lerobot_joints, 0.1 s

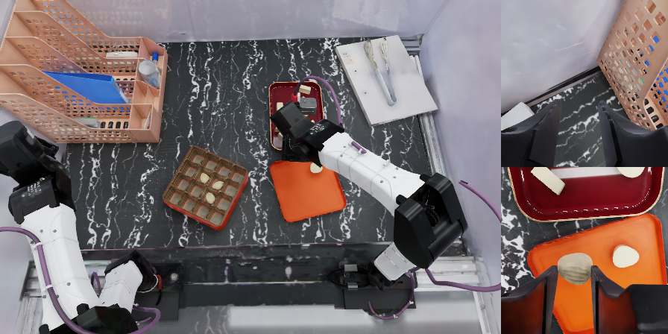R joints 38 101 73 -42 18 38, 318 -103 85, 46 -5 -89, -6 -100 2, 33. L joints 28 60 54 -22 -28 -22, 259 518 245, 47 78 -42, 88 -46 13, 40. Camera -10 23 894, 34 0 -94, -1 -100 -1
{"right_j1.pos": 37.5, "right_j2.pos": 101.0, "right_j3.pos": 73.4, "right_j4.pos": -42.1, "right_j5.pos": 18.0, "right_j6.pos": 37.7, "right_grip.pos": 36, "left_j1.pos": 28.0, "left_j2.pos": 60.3, "left_j3.pos": 54.4, "left_j4.pos": -22.1, "left_j5.pos": -27.9, "left_j6.pos": -22.2, "left_grip.pos": 43}

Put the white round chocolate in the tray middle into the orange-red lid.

{"right_j1.pos": 43.6, "right_j2.pos": 97.2, "right_j3.pos": 64.9, "right_j4.pos": -38.3, "right_j5.pos": 21.6, "right_j6.pos": 45.9, "right_grip.pos": 24, "left_j1.pos": 28.0, "left_j2.pos": 60.3, "left_j3.pos": 54.4, "left_j4.pos": -22.1, "left_j5.pos": -27.9, "left_j6.pos": -22.2, "left_grip.pos": 44}
